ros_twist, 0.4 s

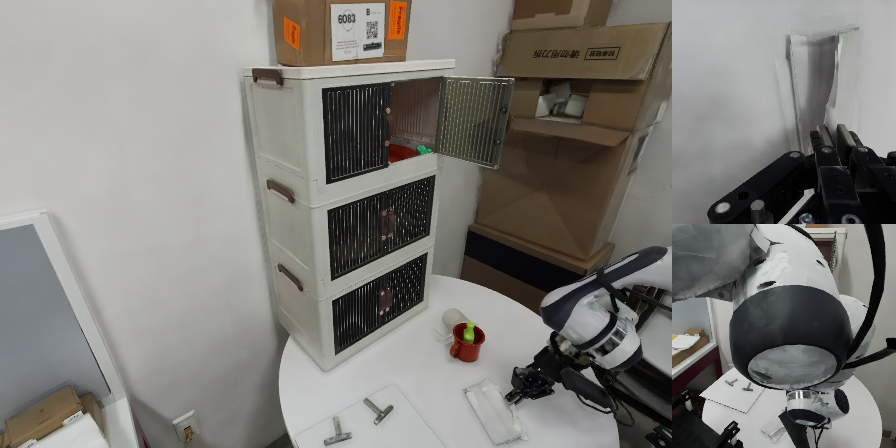R 458 -134 44, 12 57 -81, 23 78 58, 9. Camera 57 438 832, 85 -27 -44, -32 -95 -4

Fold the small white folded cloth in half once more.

twist: {linear: {x: -0.001, y: 0.000, z: -0.002}, angular: {x: 0.01, y: 0.01, z: -0.01}}
gripper: {position: 0.000}
